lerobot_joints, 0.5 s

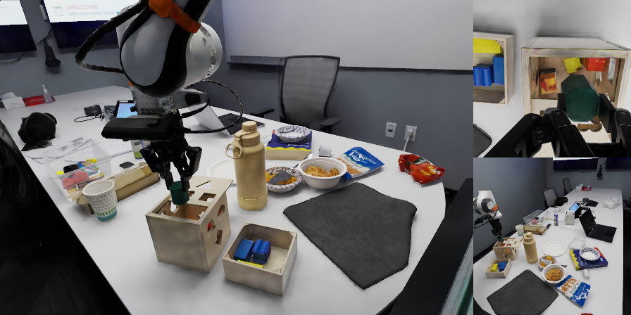R joints 41 32 -13 -106 8 138 86, 555 312 199, -1 -1 -100, 89 45 -1, 37. Camera 68 550 495, 69 -59 -42, -68 -73 -9
{"j1.pos": 41.1, "j2.pos": 32.5, "j3.pos": -12.7, "j4.pos": -106.5, "j5.pos": 8.4, "j6.pos": 137.6, "j7.pos": 86.1, "grip.pos": 43}

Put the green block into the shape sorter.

{"j1.pos": 39.8, "j2.pos": 42.3, "j3.pos": -10.9, "j4.pos": -103.7, "j5.pos": 10.8, "j6.pos": 145.0, "j7.pos": 84.5, "grip.pos": 1}
